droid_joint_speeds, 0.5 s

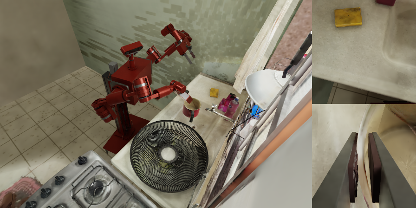R joints 26 103 -23 -62 124 44 5, 480 77 119, 26 51 -82, 89 -46 0, 7. L joints -44 57 131 113 63 134 -92, 418 337 332, 67 0 -74, 0 -100 0, 94. Torso joints 570. Base. Head -26 29. Camera 635 -861 997, -29 64 -71, 91 41 0

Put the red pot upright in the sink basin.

[-0.43, 0.09, -0.15, 0.25, -0.14, -0.18, -0.17, 1.00, 0.00, 0.00, 0.00, 0.00, 0.00, 0.00, 0.00, 0.00, 0.000, 0.000, 0.000, 0.000, 0.00, 0.00]
